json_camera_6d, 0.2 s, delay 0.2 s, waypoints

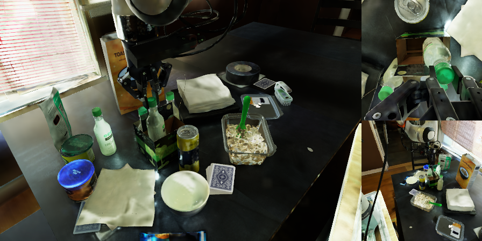R -75 -48 599, 8 78 62, -81 42 -42, 25. Camera 533, -5 -80 -60
{"arm": {"position": [-0.075, -0.048, 0.599], "rotation": [0.587, 0.467, -0.662, -0.806, 0.415, -0.422], "gripper": 0.025}}

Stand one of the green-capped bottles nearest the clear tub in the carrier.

{"arm": {"position": [-0.073, -0.010, 0.626], "rotation": [0.594, 0.464, -0.658, -0.803, 0.393, -0.448], "gripper": 0.000}}
